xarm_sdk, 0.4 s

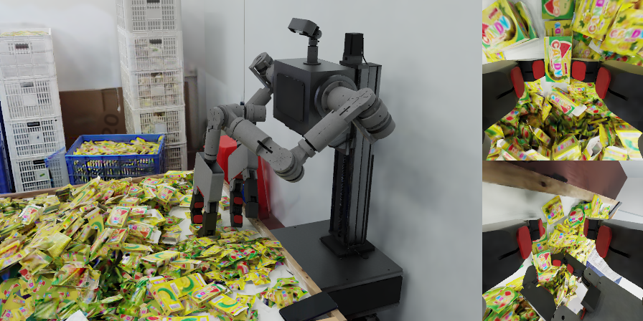R 336 154 60, 22 66 -72, -18 75 64, 106. L 493 134 24, 11 -10 -99, 2 99 -10, 25. Camera 903 1675 883, -32 -88 -34, -94 34 0
right.set_servo_cartesian([336.4, 154.5, 59.7, 138.4, 16.4, 179.1])
right.set_gripper_position(850)
left.set_servo_cartesian([493.3, 134.3, 24.4, -174.2, 6.3, 179.6])
left.set_gripper_position(202)

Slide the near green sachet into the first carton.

right.set_servo_cartesian([338.7, 157.8, 69.7, 138.6, 14.0, 179.5])
left.set_servo_cartesian([490.7, 131.6, 23.6, -173.9, 6.1, 179.3])
left.set_gripper_position(122)
